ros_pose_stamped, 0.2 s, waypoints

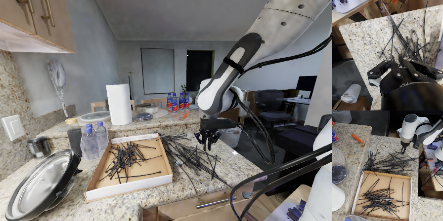R 391 4 76, 0 -1 -100, 38 93 -1, 20. Camera 7 420 416, 87 -43 -25, -45 -89 -3
pose: {position: {x: 0.3906, y: 0.0038, z: 0.0760}, orientation: {x: -0.193, y: -0.981, z: 0.005, w: 0.001}}
gripper: {position: 0.0205}

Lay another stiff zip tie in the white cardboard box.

pose: {position: {x: 0.3820, y: -0.0074, z: 0.0607}, orientation: {x: -0.242, y: -0.970, z: -0.002, w: 0.004}}
gripper: {position: 0.0207}
